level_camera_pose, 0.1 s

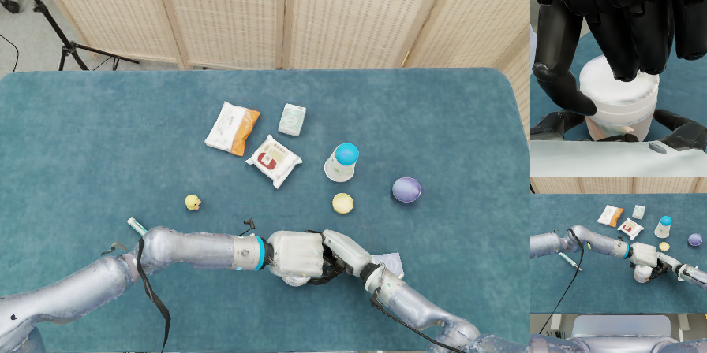R 80 809 127, -85 38 -36, -40 -2 92, 66, tips -15 91 120, -32 146 130, -32 79 85, -47 75 75, -63 69 70. L 63 780 119, 0 100 0, 98 0 -21, 65, tips 3 86 123, 20 142 139, 27 74 102, 42 71 88, 56 65 74. Camera 846, 0 93 37, 100 0 0
R520702282415538464460498592066t500500500i500500500m500500500r500500500l500500500 L516695280500600500598500479065t500500500i500500500m500500500r500500500l500500500

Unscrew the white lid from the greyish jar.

R520702281410536475473500596021 L516695279500600500600500504018
